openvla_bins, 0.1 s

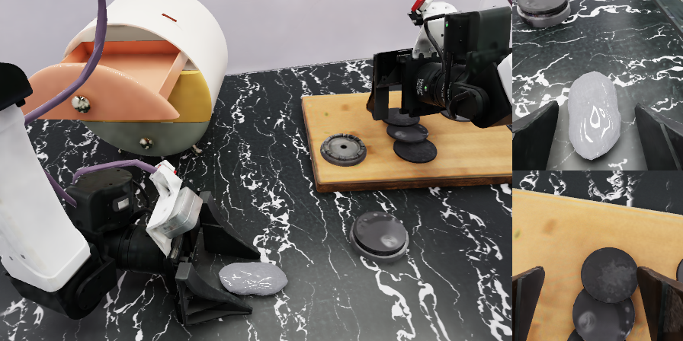R 245 -126 635, -15 -33 93, 98 -17 10, 89. L -14 135 467, 99 10 -5, -11 66 -74, 74. Camera 433, -6 -73 -68

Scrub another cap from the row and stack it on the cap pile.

129 135 133 127 128 127 255 128 128 128 128 128 128 214
